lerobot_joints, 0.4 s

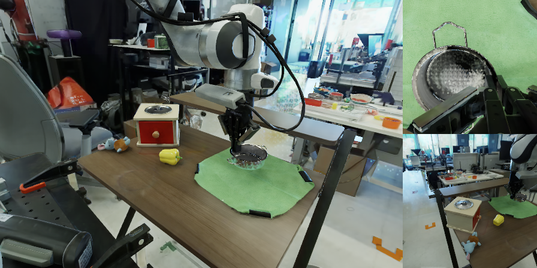R joints 0 55 -1 -81 -2 137 8, 719 -9 86, 0 -3 -100, 11 99 -3, 9. Camera 244 -343 379, 65 64 -41, 72 -70 3
{"j1.pos": 0.1, "j2.pos": 55.0, "j3.pos": -0.7, "j4.pos": -81.2, "j5.pos": -1.8, "j6.pos": 137.1, "j7.pos": 7.6, "grip.pos": 10}

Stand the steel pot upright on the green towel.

{"j1.pos": -1.4, "j2.pos": 64.1, "j3.pos": -0.1, "j4.pos": -68.8, "j5.pos": -0.7, "j6.pos": 133.4, "j7.pos": 7.7, "grip.pos": 0}
